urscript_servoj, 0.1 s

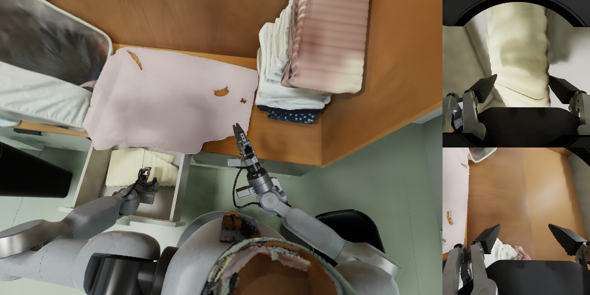R joints -57 54 -30 111 -71 -31 26, 422 44 576, 79 51 34, -34 -10 94, 96. L joints 72 -23 23 -89 24 20 0, 276 448 121, 50 7 -86, -86 12 -49, 98. Camera 111 51 1280, 30 4 -95, 13 -99 0
servoj([-0.9869, 0.9390, -0.5272, 1.9299, -1.2459, -0.5398, 0.4518]) # right
rq_move(6) # right
servoj([1.2637, -0.3928, 0.3990, -1.5615, 0.4208, 0.3426, 0.0034]) # left
rq_move(1) # left

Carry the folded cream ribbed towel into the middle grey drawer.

servoj([-1.0620, 0.9470, -0.4350, 1.9796, -1.2732, -0.5820, 0.4150]) # right
rq_move(4) # right
servoj([1.2990, -0.3489, 0.3944, -1.6210, 0.3942, 0.3677, -0.0168]) # left
